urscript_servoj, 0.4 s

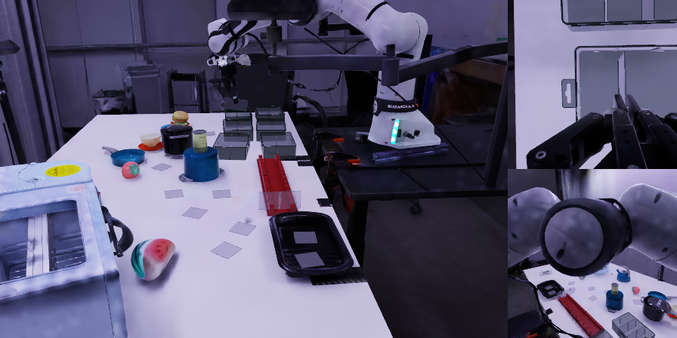R joints -40 62 -9 -58 -1 113 -46, 494 -550 93, -22 -2 -97, -5 100 -1, 7. Camera 500 1313 534, -4 -92 -38, -100 5 0
servoj([-0.6929, 1.0854, -0.1596, -1.0209, -0.0140, 1.9683, -0.8077])
rq_move(234)

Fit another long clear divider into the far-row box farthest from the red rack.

servoj([-0.6821, 1.0692, -0.1699, -1.0593, -0.0291, 1.9853, -0.7978])
rq_move(255)
